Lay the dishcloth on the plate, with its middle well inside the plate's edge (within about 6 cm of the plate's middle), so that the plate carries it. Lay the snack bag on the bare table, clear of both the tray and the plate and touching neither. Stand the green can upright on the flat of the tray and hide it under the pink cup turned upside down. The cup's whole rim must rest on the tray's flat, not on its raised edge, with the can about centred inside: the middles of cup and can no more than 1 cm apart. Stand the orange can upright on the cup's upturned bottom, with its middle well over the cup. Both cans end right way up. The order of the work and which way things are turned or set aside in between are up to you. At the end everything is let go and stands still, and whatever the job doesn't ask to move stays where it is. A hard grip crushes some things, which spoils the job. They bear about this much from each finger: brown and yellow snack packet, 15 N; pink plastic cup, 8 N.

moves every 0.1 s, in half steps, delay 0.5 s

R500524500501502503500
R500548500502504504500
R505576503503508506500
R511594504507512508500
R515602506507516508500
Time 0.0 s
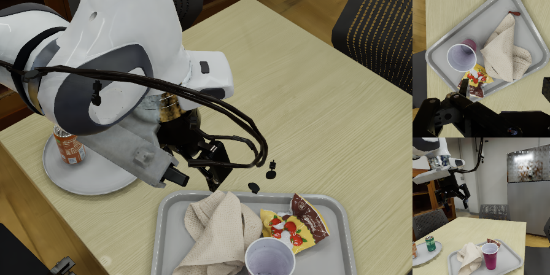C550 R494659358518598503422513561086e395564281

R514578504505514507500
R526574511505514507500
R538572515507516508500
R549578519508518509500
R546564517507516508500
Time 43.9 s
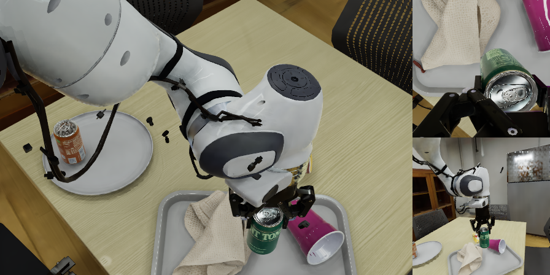C550 R527702361498600501600502499058e438568327

R546568497
R541562501498500496490
R536554505
R534546508
R532540509
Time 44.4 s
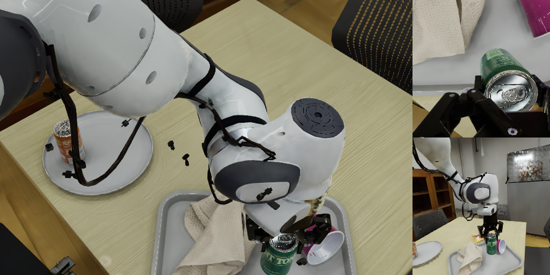C550 R533712355498600501600502494058e444572333

R532528509
R530524508
R530522508
R529522510
R527524509
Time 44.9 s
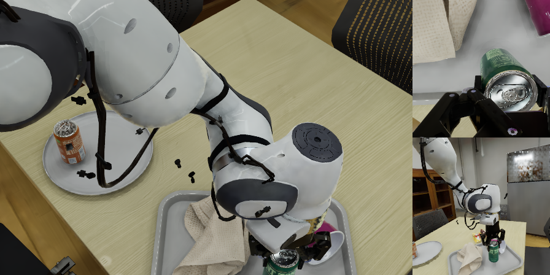C550 R534722354498600500600502492058e450578339

R527524509
R528526507
R528520507
R528514507
R527508509
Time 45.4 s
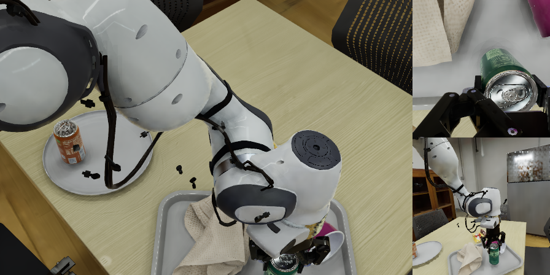C550 R534726354498600500600502492058e452580340

R525506508
R521506508
R514506504
R506504501
hold
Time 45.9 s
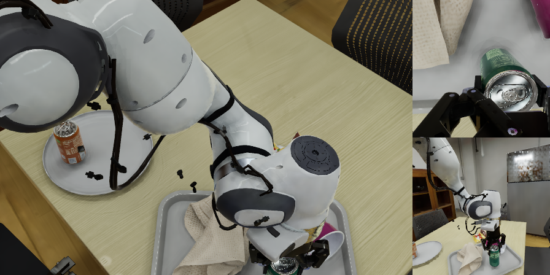C550 R535728354499600499600501493058e453582341

hold
hold
hold
hold
hold
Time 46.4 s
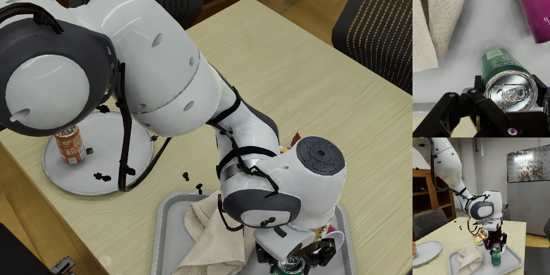C550 R538729355500600500600500494058e455583342

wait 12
R498496499500500500522
R498496499500500500522
R498474499500500500522
R498452499500500500515
R505434515490494501492
R508424530480486502486
R513446549467478504489
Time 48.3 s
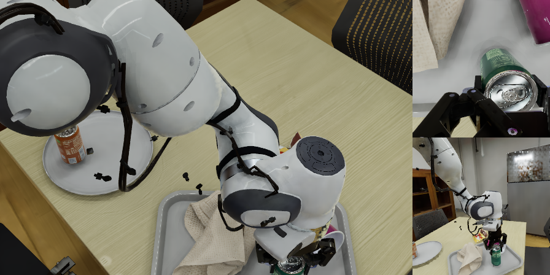C550 R538729355500600500600500494065e454583341

R524472562460474502500
R531498562454470499500
R542518555449470496500
R549528547447470492500
R555532544445470491500
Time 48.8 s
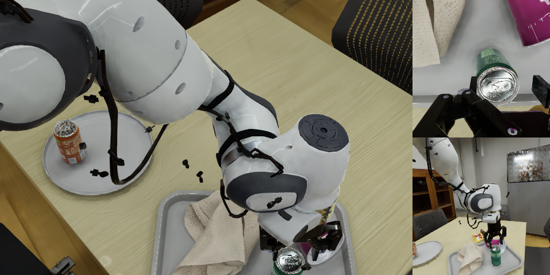C550 R540717359502600496600498502066e450580342

R559532546445468487500
R559532546446470485500
R551528532457478487500
R545532526463482488500
R543532518468486488500
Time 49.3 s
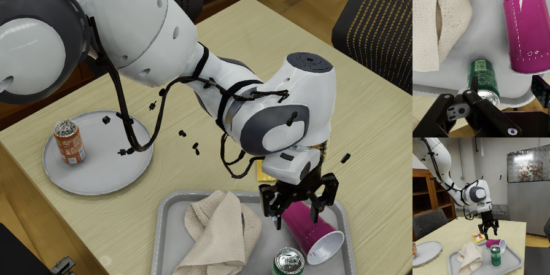C550 R542715373507597475597499523066e446585351

R539530513470488487500
R534528513472490488500
R525530508476492490500
R521530503479496492500
R518530497483498493500
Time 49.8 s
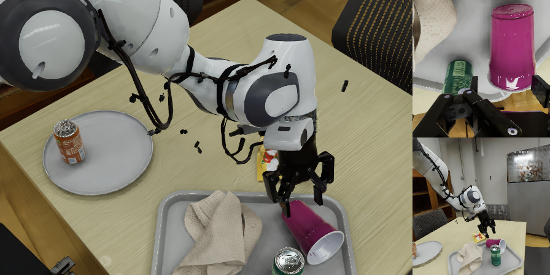C550 R548719381518589459592500539066e445596362

R517530494485498494500
R516530493485498494500
R515526495485500494500
R514522496487500495500
R514518496488500493500
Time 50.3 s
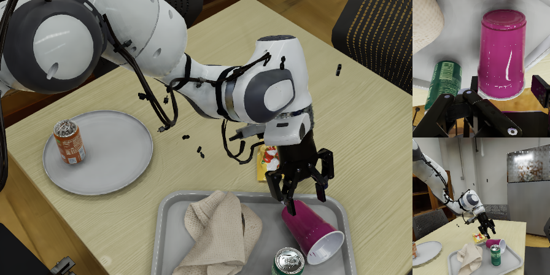C550 R550723384523586454590500544066e445603367

R512516495490500494500
R512514495489500496500
R512514495489500496500
R510514494490500497500
R507512495493500496500
